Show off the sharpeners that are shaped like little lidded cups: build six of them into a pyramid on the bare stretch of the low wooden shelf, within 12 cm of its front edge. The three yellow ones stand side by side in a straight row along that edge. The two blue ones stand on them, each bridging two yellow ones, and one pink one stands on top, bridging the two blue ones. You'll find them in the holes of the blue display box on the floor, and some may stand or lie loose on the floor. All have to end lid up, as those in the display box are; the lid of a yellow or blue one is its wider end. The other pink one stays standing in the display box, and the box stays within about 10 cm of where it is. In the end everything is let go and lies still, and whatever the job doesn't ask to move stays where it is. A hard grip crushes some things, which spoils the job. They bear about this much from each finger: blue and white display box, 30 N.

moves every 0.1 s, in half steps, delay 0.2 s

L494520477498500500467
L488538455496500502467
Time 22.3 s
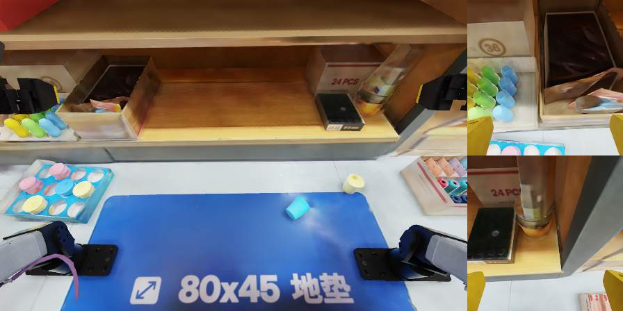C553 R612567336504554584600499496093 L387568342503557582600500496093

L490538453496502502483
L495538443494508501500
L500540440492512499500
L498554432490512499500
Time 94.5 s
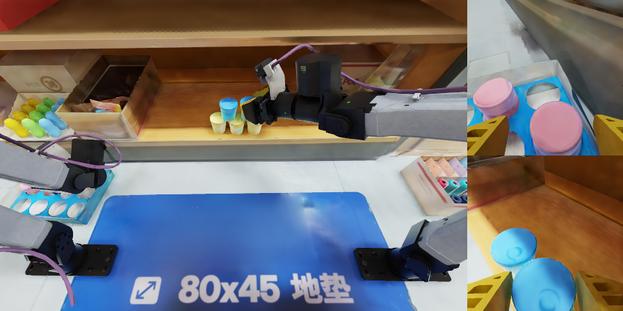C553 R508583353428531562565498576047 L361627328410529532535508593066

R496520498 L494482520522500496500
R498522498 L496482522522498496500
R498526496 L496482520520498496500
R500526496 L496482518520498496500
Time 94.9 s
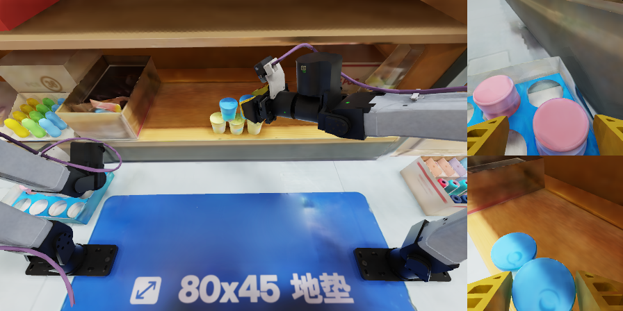C553 R508582354427529562565498576047 L361628328410529532536508593066

R500528496 L496482520520498498500
R501528494 L496482518520498498500
R501530494 L498484518518500498500
R501526494 L499488514512500497500
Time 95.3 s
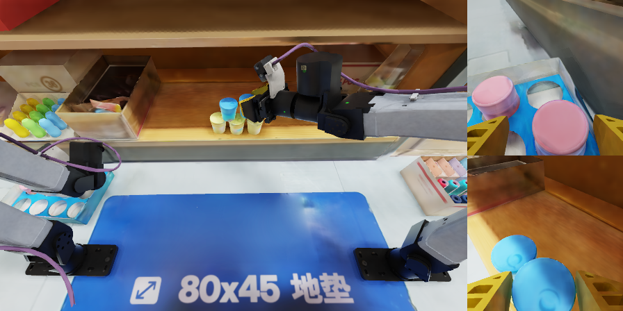C553 R508582354427528563565498576047 L360628328410528532535506593066

R500514496 L499492510508500499500
R498506498 L499494506
R500506498 L501494506
R500506498 L502496504
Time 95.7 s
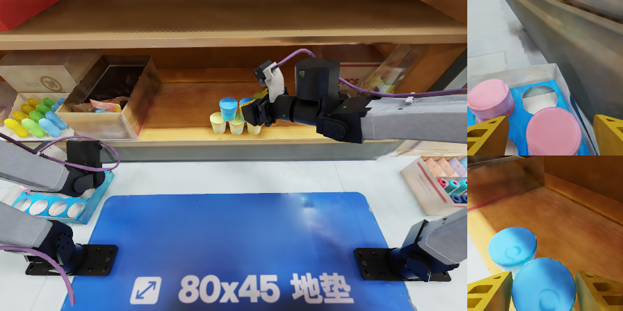C553 R508584353428529562565499576047 L360627329410528534535500594066

R500506498 L500496502
R500506498 L500498502
R500506498
R500506498
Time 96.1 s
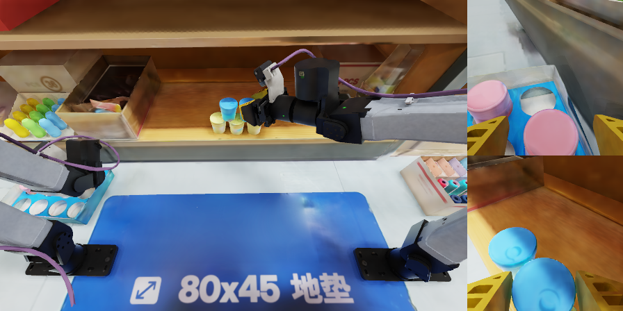C553 R508584353428529563565499576047 L360627330410527534535499594066

R500506498
R500506498
R500506498
R500506498500498498525 L500500500500500500460
R500506498500498498525 L500500500500500500460
R500506498500500498522 L500500500500500500460
R500496500 L500500500500500500461
R500490502 L500500500500500500461
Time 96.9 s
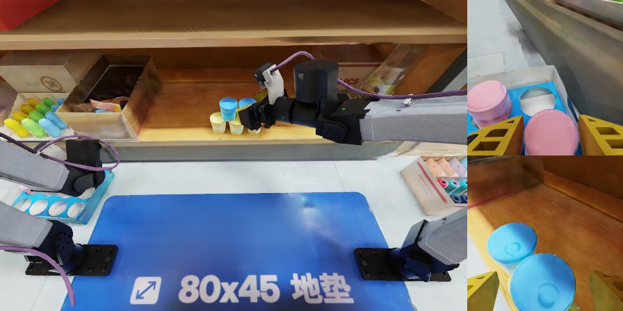C553 R508586353428530563565499576071 L360627330410527534535499594040

R502490502 L500500500500500500461
R518492496 L500486496
R533492489 L501474494
R553492475 L501460492
R562474462504502504500 L499460490494500501490
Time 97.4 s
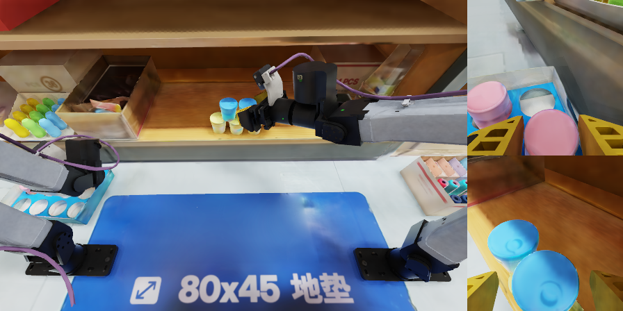C553 R508588352428532562565499576071 L360625330410527534535497594040

R576466459504506502500 L499462486488500501490
R580476461500510498500 L499466484484500501490
R586496462497512494500 L499466484482500500490
R566506476495512493500 L499482484482500500490
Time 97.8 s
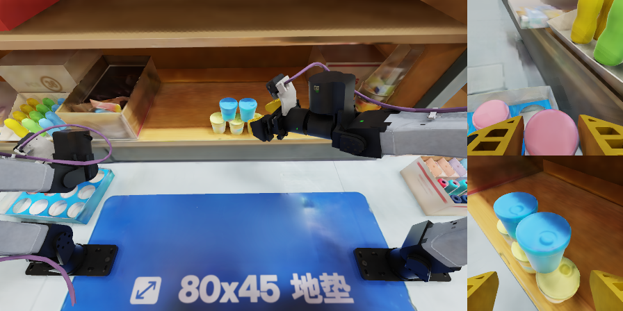C553 R517589346429533563566499575071 L360616331410525536535492593040

R572510479491516489500 L499488488482500500490
R580508477489518487500 L499490490484500501490
R597510471485522485500 L500482496486500501490
R605508468483526484500 L500478498490500501490
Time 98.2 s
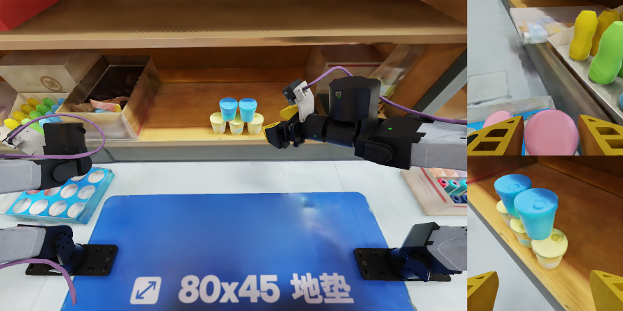C553 R526590340433538564569499573071 L360611330410526535535494593040

R605512468479526484500 L500480498490500501490
R579518475481522486500 L501490494490500501490
R570520478483518486500 L501494494490500501490
R566518478483516486500 L501496494490500501490
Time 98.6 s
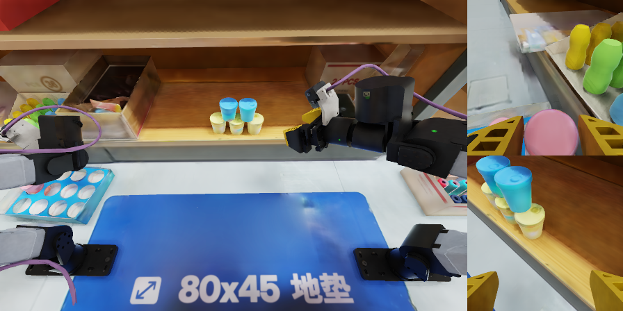C553 R538589336442545568575498566071 L360606331410526535535495593040

R556510485489514491500 L529494491492514499490
R539502490492510495500 L560492485492528499490
R523498494496508498500 L558496485492528497490
R518496498498506500500 L562502476488528499490
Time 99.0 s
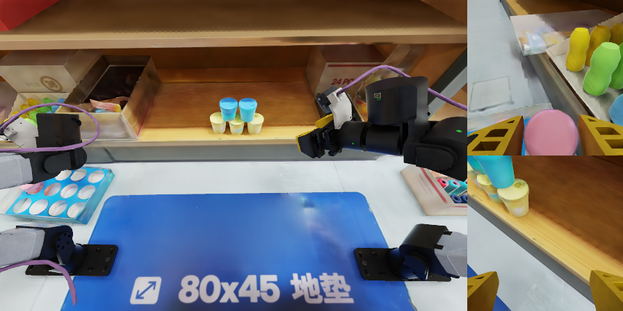C553 R545591333448552568578498562071 L360605330410526535536497593040

R516492501500506502500 L563508468484526501490
R514490501502506502500 L569504466486528501490
R512490501 L567488466490524501490
R508492501 L562476463492520503490
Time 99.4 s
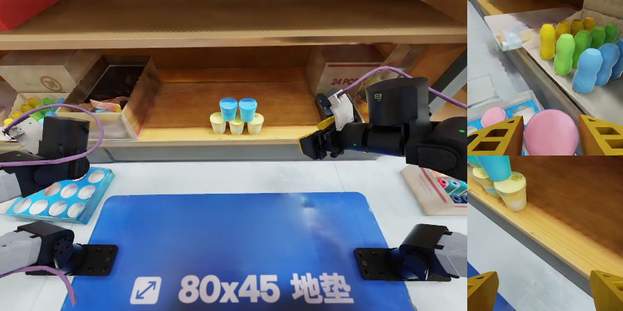C553 R547592333450555567579498561071 L374602330421529554555495583040

R506496501 L560470463493518507490
L557472465493516511490
L555474469493512513490
L557472475495512516490
